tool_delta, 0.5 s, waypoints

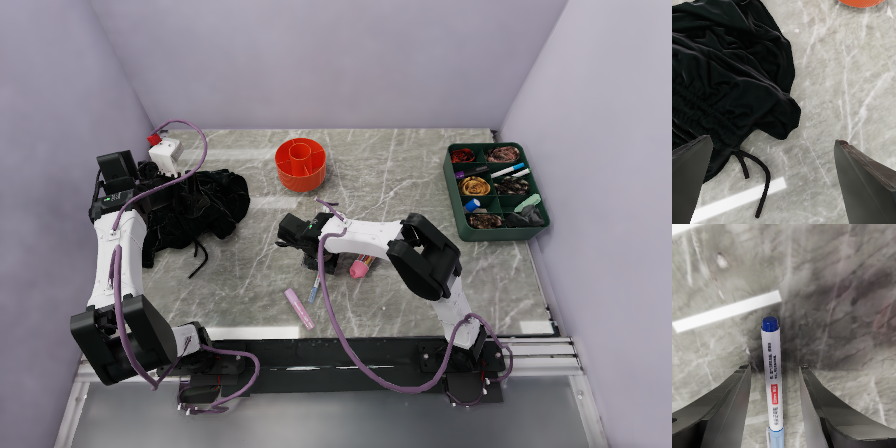R -21 937 413, 10 93 36, 97 -1 -26, 36. L -331 739 502, 32 60 74, 94 -12 -31, 86. Camera 956, 2 86 50, 100 -2 0

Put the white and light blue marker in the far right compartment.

R498499499501499499496 L500500500500500500500
